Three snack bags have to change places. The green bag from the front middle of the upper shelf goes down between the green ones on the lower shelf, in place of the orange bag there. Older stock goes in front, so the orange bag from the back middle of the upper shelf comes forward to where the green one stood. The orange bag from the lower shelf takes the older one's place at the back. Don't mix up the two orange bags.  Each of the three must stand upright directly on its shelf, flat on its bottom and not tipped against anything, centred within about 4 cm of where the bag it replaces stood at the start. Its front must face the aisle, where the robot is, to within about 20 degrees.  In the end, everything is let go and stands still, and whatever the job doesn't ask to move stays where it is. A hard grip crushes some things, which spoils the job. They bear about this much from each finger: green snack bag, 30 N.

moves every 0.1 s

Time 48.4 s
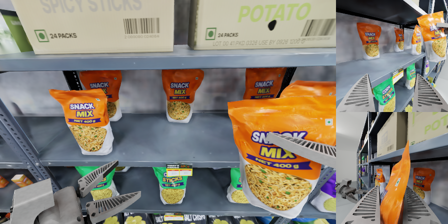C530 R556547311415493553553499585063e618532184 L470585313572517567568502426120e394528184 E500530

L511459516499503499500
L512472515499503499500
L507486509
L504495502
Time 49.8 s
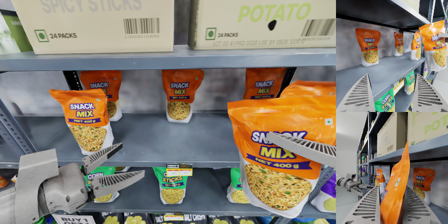C530 R556547311415493553553499585063e618532184 L473576318575517565565500424120e393528186 E500530

L500498499e513531482
Le515533483
Le517537484
Le519541485
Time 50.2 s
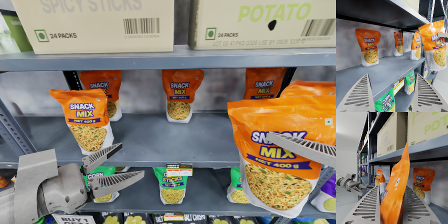C530 R556547311415493553553499585063e618532184 L473576318574517565565501424120e397536181 E500530

Le521544487
Le522545489
L501498500e523546491
L501498500e524546494
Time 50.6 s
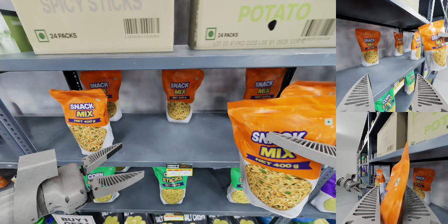C530 R556547311415493553553499585063e618532184 L473576318574517565565501424120e403548177 E500530

L501498500e525546497
Le526546499
Le527545502
L501498500
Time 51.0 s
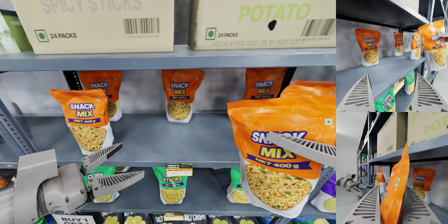C530 R556547311415493553553499585063e618532184 L473576318574517565565501424120e411561176 E500530

hold
hold
hold
hold
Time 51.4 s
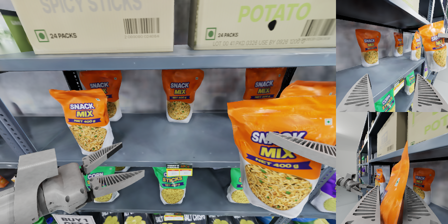C530 R556547311415493553553499585062e618532184 L473575318574517565565501424120e413565177 E500530

hold
hold
hold
L504503512500499501500
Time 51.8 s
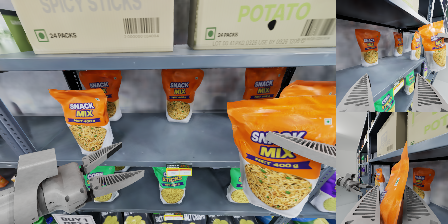C530 R556547311415493553553499585062e618532184 L473575318575516565565501424120e414566177 E500530

L507506524500498501500
L512507539500496501500
L515509550500495501500
L517508554500495502500
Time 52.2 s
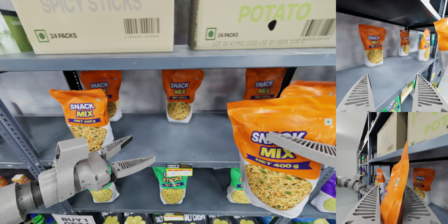C530 R556546311415493553553499585062e618532184 L479580334570518569570499429120e405575192 E500530

L515507555500495502500
L515506555500495502500
L514506556501496501500e485517565
L512503553501496501500e489513561
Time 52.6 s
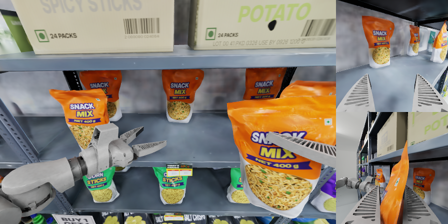C530 R556546311415493553553499585062e618532184 L486585356566520573574499433120e398585216 E500530

L510502551501496501500
L511501549501497501500
L509502550501497501500
L508501551501497501500
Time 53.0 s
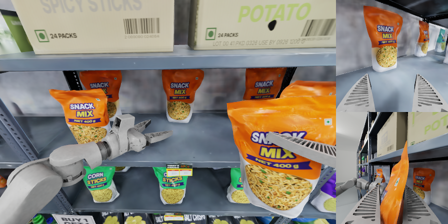C530 R556546311415493553553499585062e618532184 L491588374563521575576499436120e398589238 E500530

L508501551501497501500
L508501552501497501500
L508501552501497501500
L506498543
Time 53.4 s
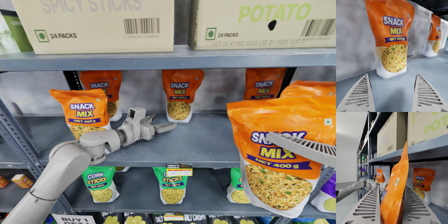C530 R556546311415493553553499585062e618532184 L495592391561522576578500437120e401591255 E500530

L504496534501498500500
L501496519
L499495508
L498497503
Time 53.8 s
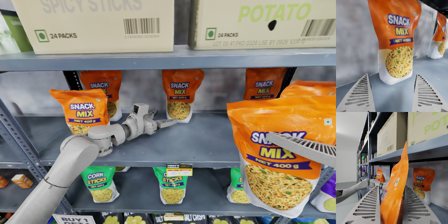C530 R556546311415493553553499585062e618532184 L497591399560522577579500438120e404590262 E500530

L498499502
L498499502
L499499501
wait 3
L506503507
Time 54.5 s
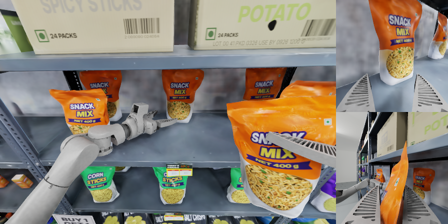C530 R556546311415493553553499585062e618532184 L497591400560522577579500439120e404590263 E500530

L513506514
L515504518
L514502519
L515503519500501500500
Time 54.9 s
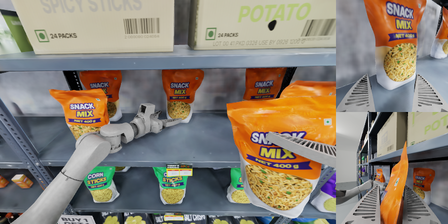C530 R556546311415493553553499585062e618532184 L502594405560522577579500439120e408591268 E500530

L515503519
L516502519
L517502518501501499500
L512500506
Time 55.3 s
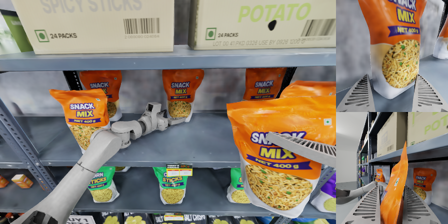C530 R556546311415493553553499585062e618532184 L509597413561522576578500438120e412591276 E500530

L506498496
L506498486
L507501481
L508502479
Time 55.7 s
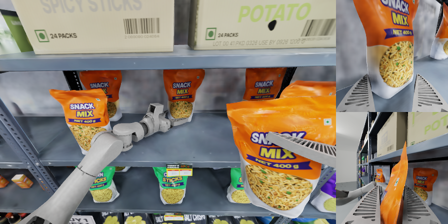C530 R556546311415493553553499585062e618532184 L511596408561521577578501438120e413592273 E500530

L509502478
L509502478
L509502478
L509502478
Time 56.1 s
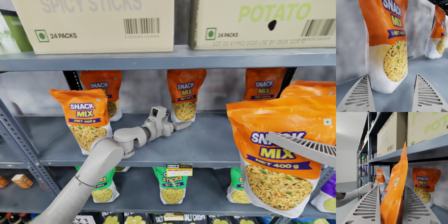C530 R556546311415493553553499585062e618532184 L515596401561521577578501438120e413595269 E500530

L509502478
L510502478
L510503478
L509503481
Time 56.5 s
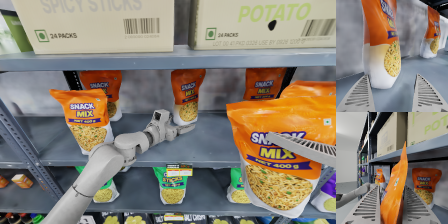C530 R556546311415493553553499585062e618532184 L518596394561521577578501438120e413596265 E500530

L507503484
L492494486
L476485486
L468475492502502499500
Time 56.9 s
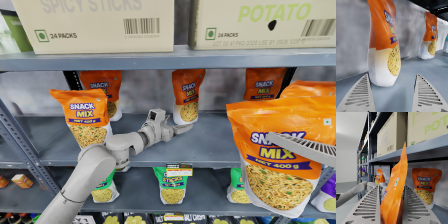C530 R556546311415493553553499585062e618532184 L512591390561520577578501438120e410596260 E500530

L470471494503503497500
L472460501506503494500e488495487
L476453504508504493500e492496490
R500500499500500500504 L484449504509504492500
